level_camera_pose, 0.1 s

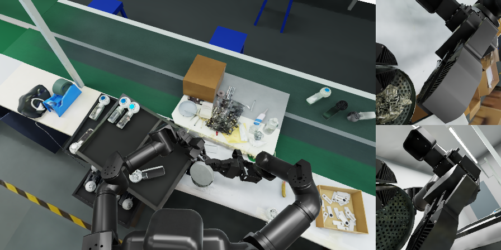R 91 1010 314, -96 -28 10, -29 85 -44, 4. L 108 1115 333, 64 57 -51, -63 1 -78, 4. Camera 1228, 0 89 45, 100 0 0
R523753328404472510471585456004 L527779333564557449437501422004

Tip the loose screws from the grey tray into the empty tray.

R523752328404474509472586458000 L527779334565557450439501421000
